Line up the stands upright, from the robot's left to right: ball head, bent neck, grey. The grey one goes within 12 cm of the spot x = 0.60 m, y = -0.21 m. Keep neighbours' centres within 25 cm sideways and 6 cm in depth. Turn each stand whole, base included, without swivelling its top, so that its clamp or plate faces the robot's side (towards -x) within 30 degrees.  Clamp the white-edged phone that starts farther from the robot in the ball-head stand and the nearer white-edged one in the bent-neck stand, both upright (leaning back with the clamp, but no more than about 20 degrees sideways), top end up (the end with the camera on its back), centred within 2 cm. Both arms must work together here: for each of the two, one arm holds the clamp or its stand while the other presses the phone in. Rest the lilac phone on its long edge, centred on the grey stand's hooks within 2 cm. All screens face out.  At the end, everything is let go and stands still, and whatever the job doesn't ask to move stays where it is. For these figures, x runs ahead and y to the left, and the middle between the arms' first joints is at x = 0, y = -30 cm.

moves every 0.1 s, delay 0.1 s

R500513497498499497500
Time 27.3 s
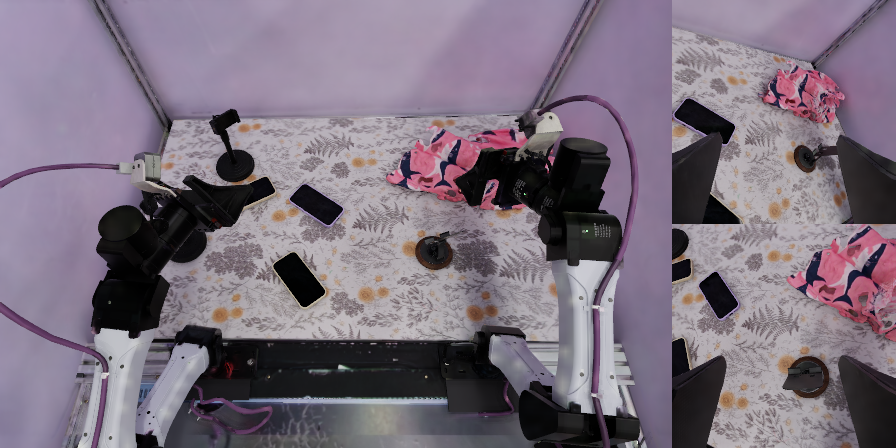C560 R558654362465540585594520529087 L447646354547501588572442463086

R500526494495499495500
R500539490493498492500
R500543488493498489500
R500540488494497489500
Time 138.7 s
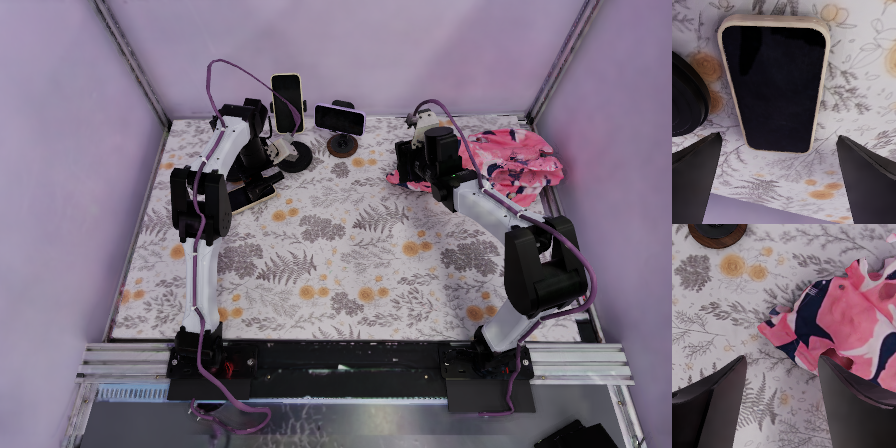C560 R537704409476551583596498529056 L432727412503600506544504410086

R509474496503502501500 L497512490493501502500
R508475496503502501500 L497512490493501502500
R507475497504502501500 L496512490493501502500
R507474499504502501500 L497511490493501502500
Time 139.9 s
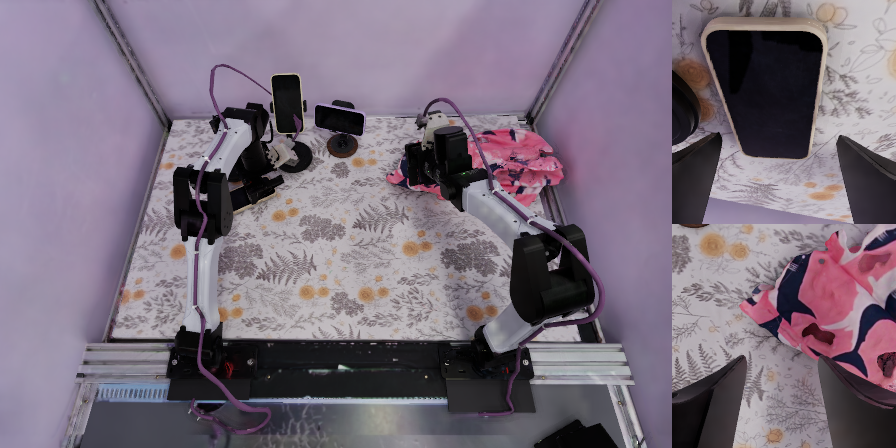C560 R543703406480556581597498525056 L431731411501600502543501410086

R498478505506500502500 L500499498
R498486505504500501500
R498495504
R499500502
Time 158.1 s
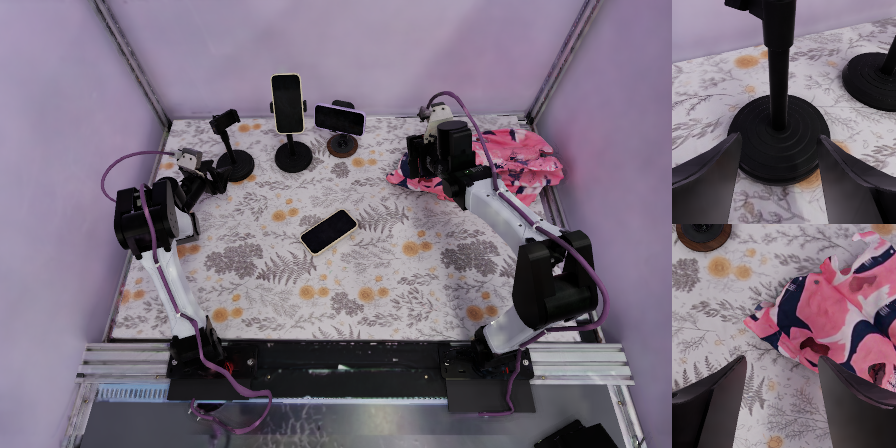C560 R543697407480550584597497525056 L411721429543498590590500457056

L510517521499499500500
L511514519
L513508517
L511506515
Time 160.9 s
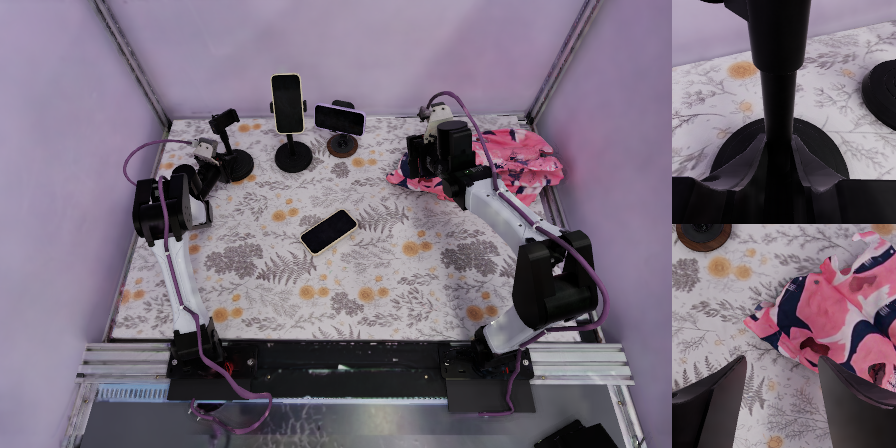C560 R543697407480550584597497525060 L416728442542499591591500458016

R484512493491511504521 L500478499
R478516491487515505500 L500468499
R476519489485519505500 L503459496501501499490
R478522487483522505500 L507451493503503500490
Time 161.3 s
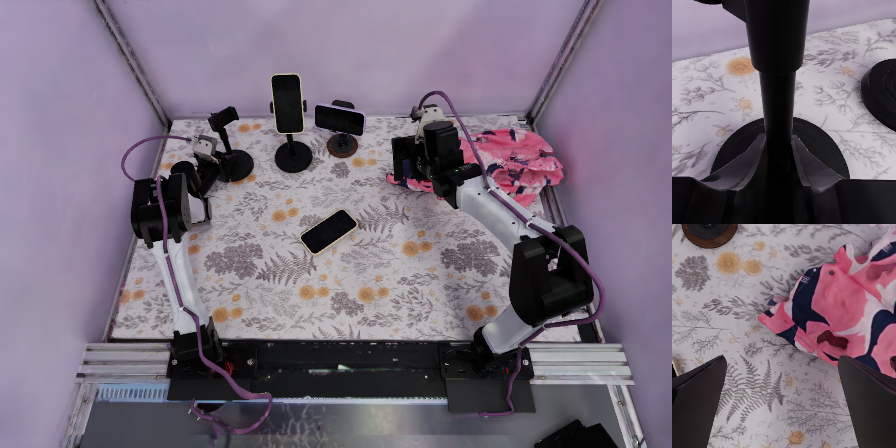C560 R537698406483555582598502519086 L416727442542503591591498458016

R481524485482524505500 L517448486506507500490
R483525484481526505500 L525444481509510500490
R484525483481526505500 L534445476513515501490
R485525483482525504500 L542445473515518501490
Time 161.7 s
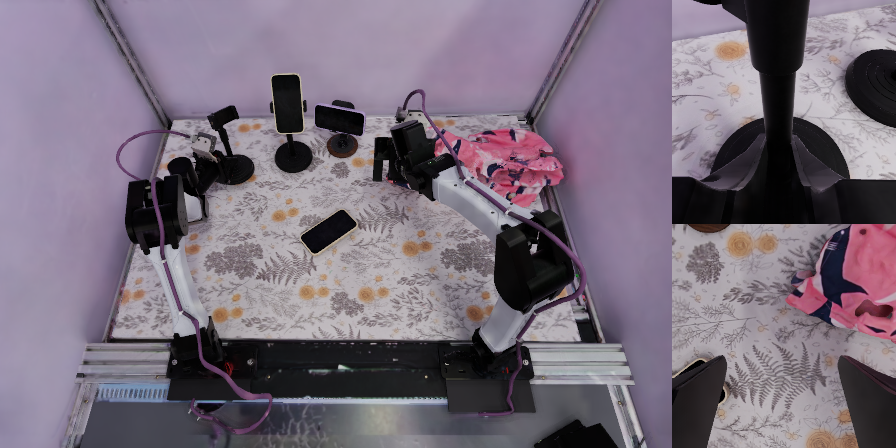C560 R527703403493566575600510501086 L418726437544511589590492457016

R490522483484522503500 L540446478517517501490
R491521483484521502500 L541446477518518500490
R490521482484521502500 L541446476519518500490
R492517485487518501500 L534446480519516500490
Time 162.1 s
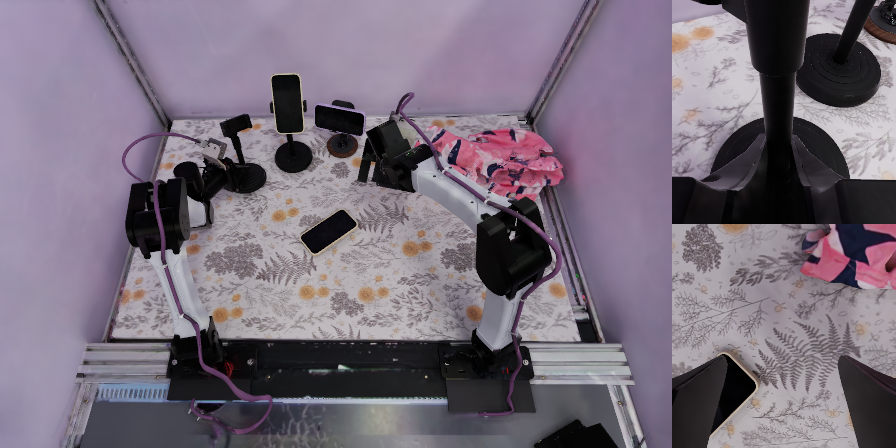C560 R520708401501576565597514481086 L428726429556512582583489445016

R489520482486519500500 L537448478519517500490
R488522480484520500500 L539450477519518500490
R484522480483522501500 L539454475520518500490
R483525478481523501500 L539458475520518500490
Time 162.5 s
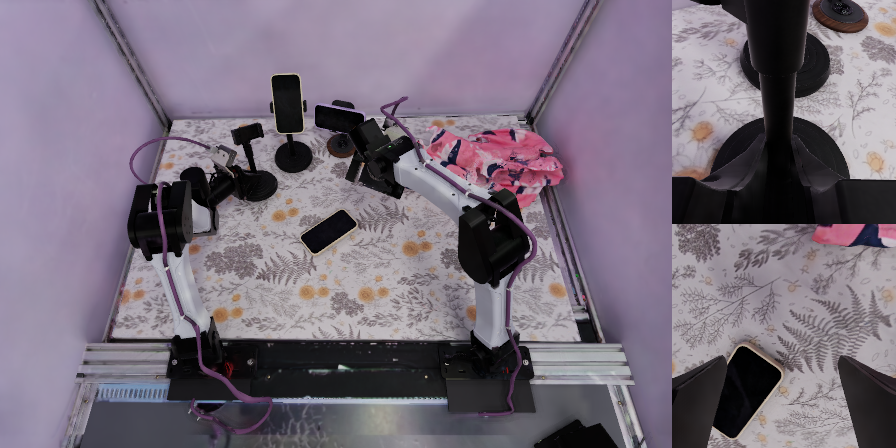C560 R513712399506583555592516465086 L438726421566511574575488435016

R483527474479524501500 L532465480519515499490
R481526472478525502500 L525471485519512499490
R481526470477524502500 L516479492518509499490
R482526468477524502500 L510487497517506500490
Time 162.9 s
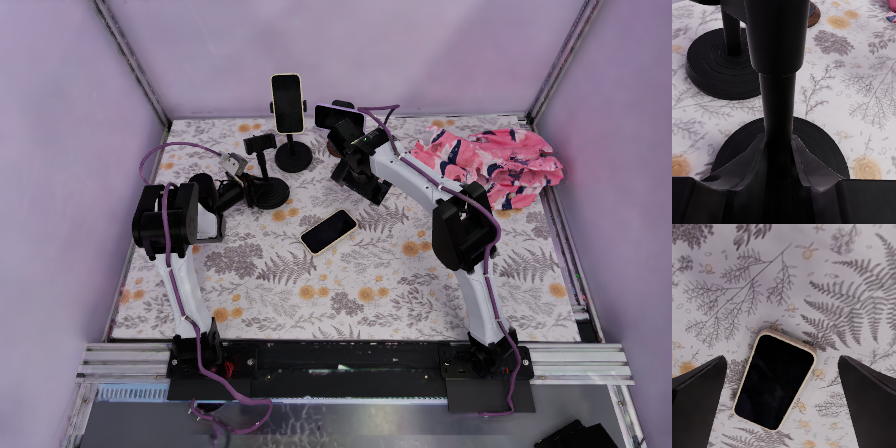C560 R504718397510591541582515445086 L446725415574508566567489426016

R492520471481518500500 L506488499515504500490
R495519472483516499500 L505490500513503500490
R497517474484514498500 L504494500511503500490
R495514478486512499500 L504496500510502499490
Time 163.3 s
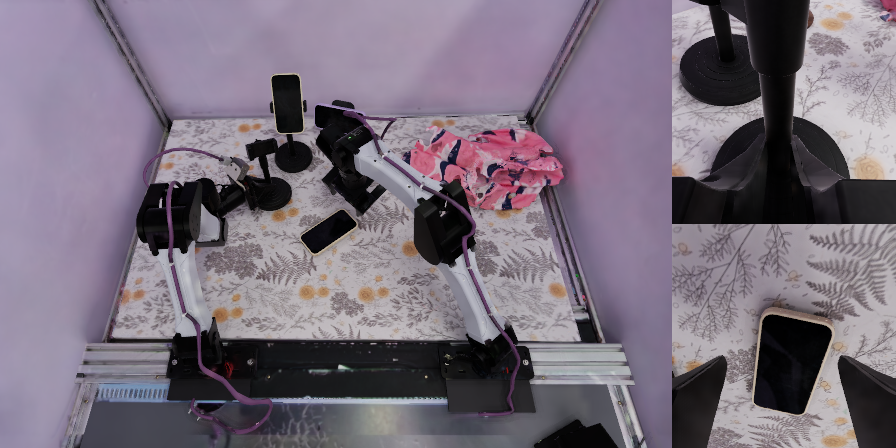C560 R498723393511596526571510431086 L447727415576504565565494424016

R496517479487510498500 L504498499508502499490
R500517478488508497500 L504499499506502499490
R501515480490506496500 L503500499504502499490
R501514482491505496500 L503501500503502499490
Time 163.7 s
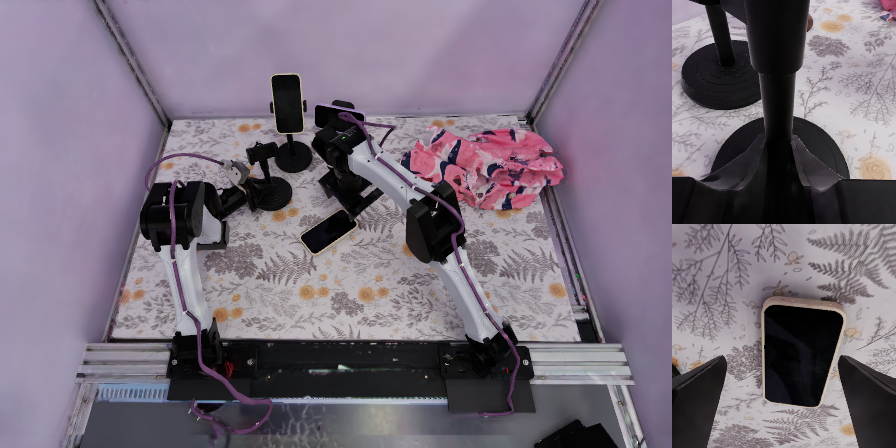C560 R495726392510598518565508424086 L447727415576500564564498424016

R502510484492504496500 L503501500
R504511485493503496500 L503503500
R506513485494502496500 L503505499
R506514486494502496500 L502506499
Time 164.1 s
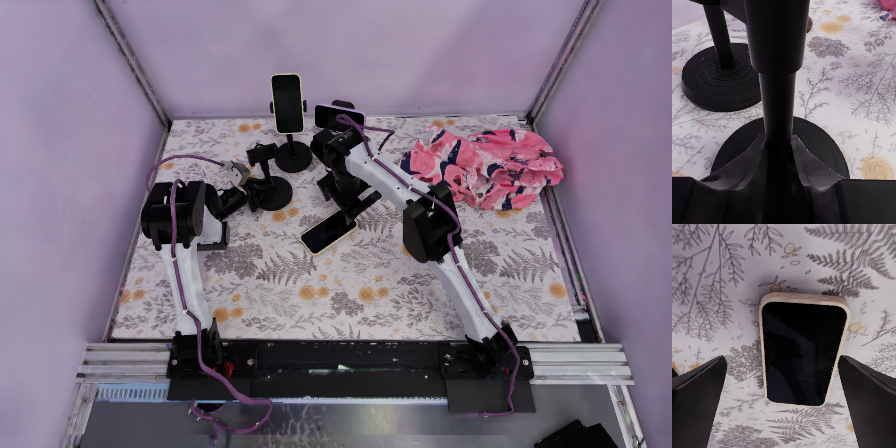C560 R493728391510598516562506422086 L447727415577499564564500423016

R507513485494502495500 L502506499
R506509487495501496500 L502506499
R506509487495501495500 L502506499
R507509487495501495500 L502506499
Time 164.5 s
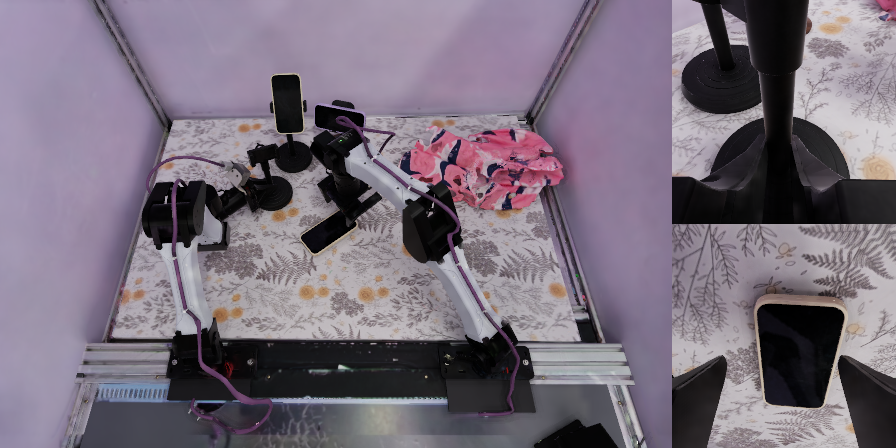C560 R493729390510598514562505422086 L447727415577498564564501423016

R507509487495501495500 L502506499
R507509487495501495500 L502506498
R507509488495500495500 L501505498
R507508490496500496500 L501505498
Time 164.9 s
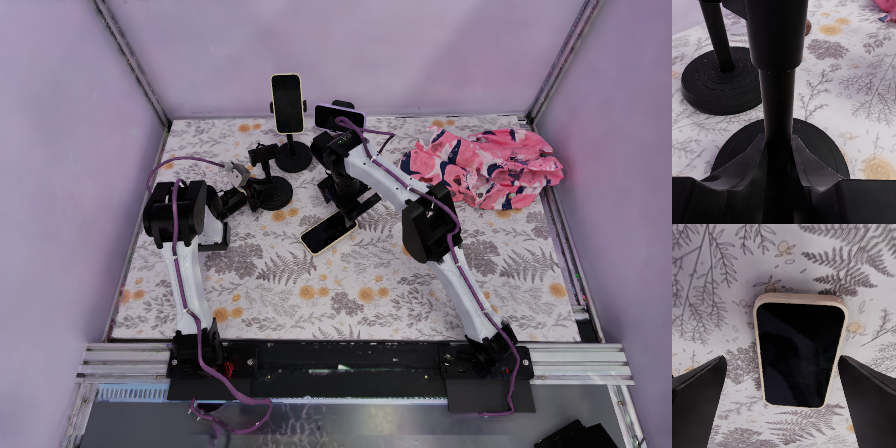C560 R493729390510599514561505421086 L448727415577497563563501423016

R506506493497500497500 L501505498
R505504496498500497500 L501505498
R503500499 L501505498
R501499501 L501505498
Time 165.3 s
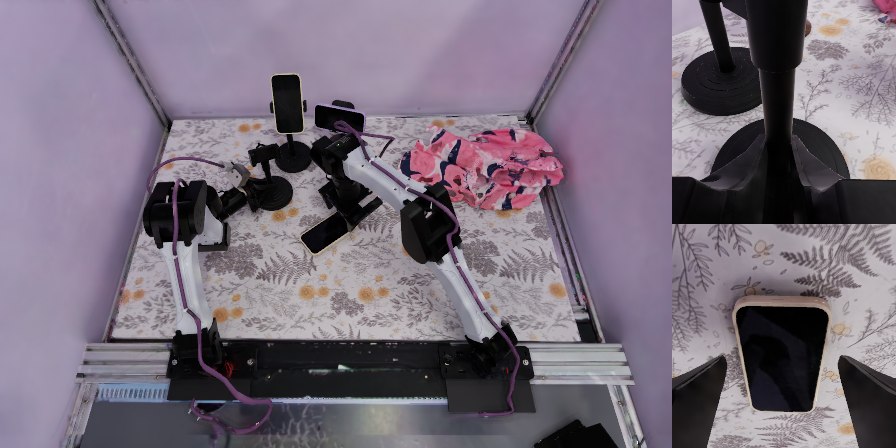C560 R495731387513599510562500421086 L448727415577497563563501423016

R500498503 L501505498
R499497503 L501505498
R499497503 L501505498
R499497503 L501505498
R499497503 L501505498
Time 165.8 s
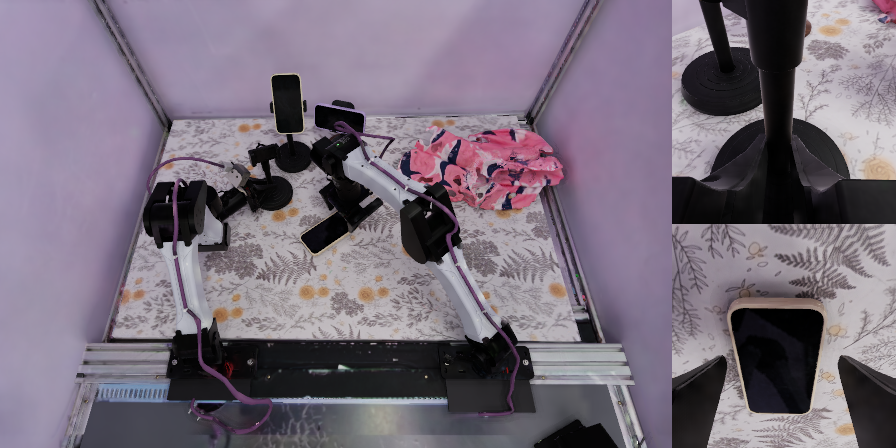C560 R495732386514599509561499421086 L448727415577497563563501423016

R499497503 L501505498
R499498502 L501505498
L501505498
L501505498
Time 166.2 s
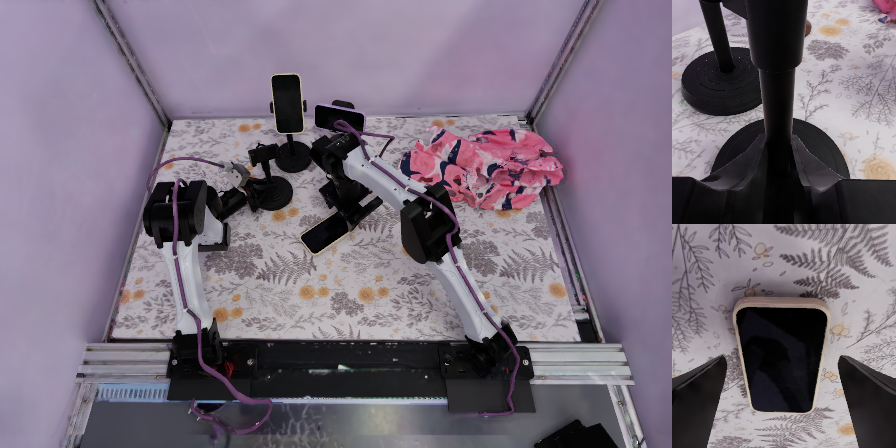C560 R495731387514598511561500421086 L448727415577497563563501423016

L501505498
L501505498
R499504500 L501505498
R499507499499501501500 L501505498
R498508499 L501505498
R497511499 L501505498
R497513499 L501505498
R497516498 L501505498
R498515497 L501505498
R498512497 L501505498
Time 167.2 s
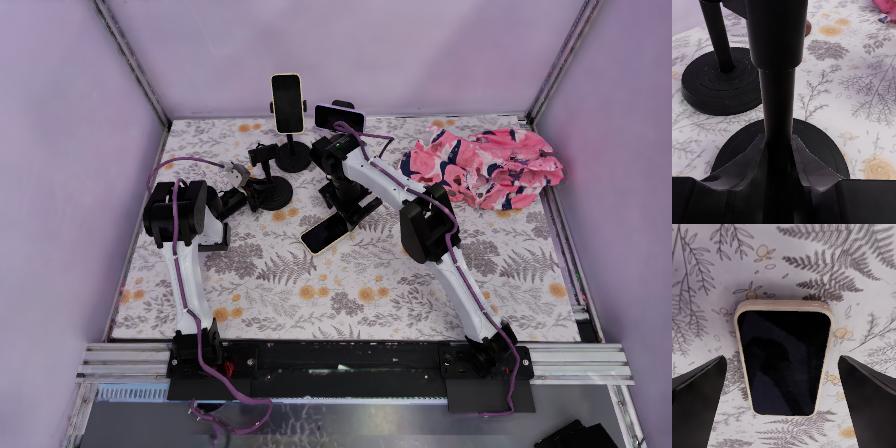C560 R495732387514598511561500421086 L448727415577497563563501423016

R498509497 L501505498
R498508498 L501505498
R499507497 L501505498
R499507497 L501505498
